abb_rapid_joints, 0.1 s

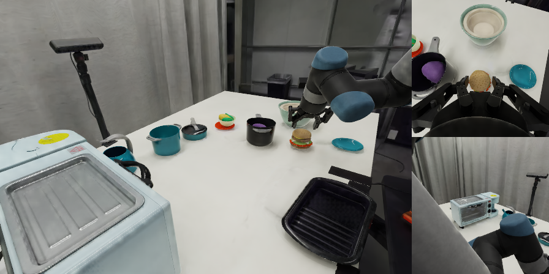R joints -228 -66 126 -178 -101 19, 447 -366 93, 17 -46 -87, -94 -34 0, 60. Camera 347 422 430, 50 -73 -46, -84 -54 -5
MoveAbsJ [-228.1,-65.9,125.9,-177.6,-100.6,19.3], vmax, fine, tool0;
g_MoveTo 60.5;

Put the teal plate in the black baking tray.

MoveAbsJ [-228.0,-68.2,125.4,-175.5,-100.9,19.3], vmax, fine, tool0;
g_MoveTo 27.7;
